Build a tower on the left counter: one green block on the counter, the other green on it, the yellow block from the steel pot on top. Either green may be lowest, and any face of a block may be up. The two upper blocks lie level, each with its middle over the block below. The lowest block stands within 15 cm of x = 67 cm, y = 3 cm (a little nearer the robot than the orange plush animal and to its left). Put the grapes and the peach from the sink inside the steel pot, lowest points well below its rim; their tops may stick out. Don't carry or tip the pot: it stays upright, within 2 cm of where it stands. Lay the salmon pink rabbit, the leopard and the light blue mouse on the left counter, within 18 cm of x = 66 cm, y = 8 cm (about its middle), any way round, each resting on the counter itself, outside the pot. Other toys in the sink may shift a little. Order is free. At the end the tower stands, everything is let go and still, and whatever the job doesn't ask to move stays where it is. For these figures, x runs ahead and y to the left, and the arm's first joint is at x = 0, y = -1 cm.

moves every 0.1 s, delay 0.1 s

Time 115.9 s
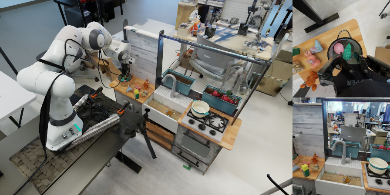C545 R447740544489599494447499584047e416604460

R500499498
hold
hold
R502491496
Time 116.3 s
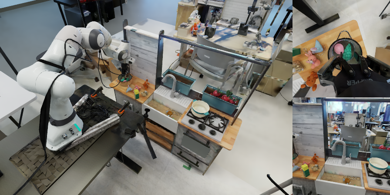C545 R447739544489599493446499584047e416604460

R503482494
R507469482501498499500
R510458471502495498500
R513452459503492497500
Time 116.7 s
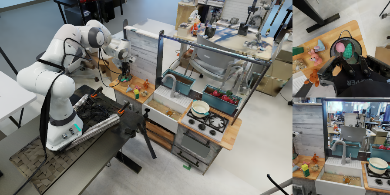C545 R449735542490599493446500584047e416599458

R514450451504490496500
R514452445505489495537
R514454442505489495537
R513456440506488495535
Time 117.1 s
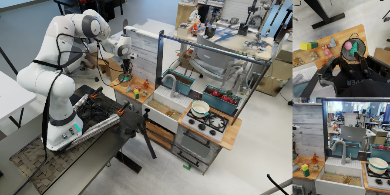C545 R455721531495600495439501579053e415583452

R513456440506488495526
R507468456505491497517
R501480472504494498509
R498491488503497499500
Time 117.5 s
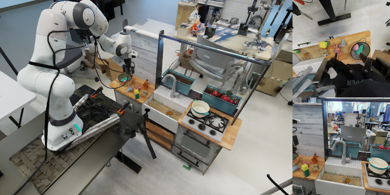C545 R460710516499600497432501573084e415568443

R497498497503498499500
R499501501503498499500
R500502503503498499500
R499501503
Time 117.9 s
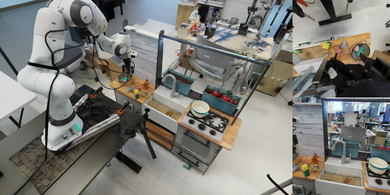C545 R460709513500600498431501572084e414565441

R499500502
hold
hold
R501498500
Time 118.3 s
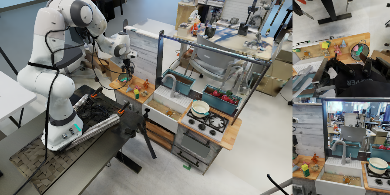C545 R459709514500600500430500571084e414565441

hold
hold
hold
hold
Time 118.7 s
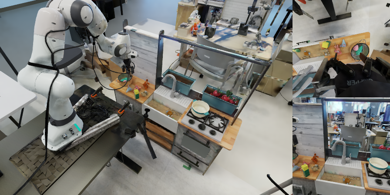C545 R460709514500600500430500571084e415565440

hold
hold
hold
hold
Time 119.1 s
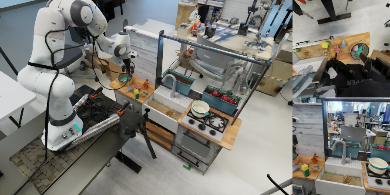C545 R459709514500600500430500571084e415565440

hold
hold
hold
hold
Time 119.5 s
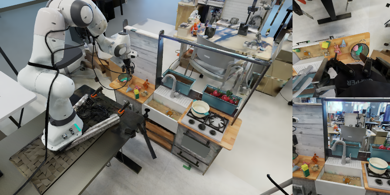C545 R459709514500600500430500571084e415565440

hold
hold
hold
hold
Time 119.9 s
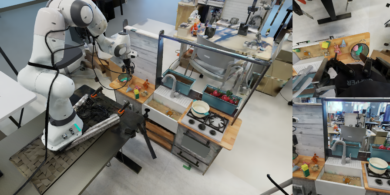C545 R459709514500600500430500571084e415565440

done
